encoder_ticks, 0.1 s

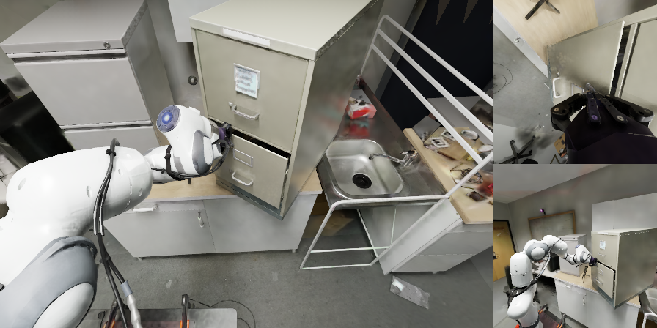R joints -46 5 22 -121 -30 164 125, 646 -275 391, 54 -35 -77, 64 -42 64, 0. Camera 8 -340 1006, 66 1 -75, 0 -100 0
1525,2107,2303,667,1709,3918,3471,0

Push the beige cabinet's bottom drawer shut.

1531,2162,2287,737,1662,3921,3490,0
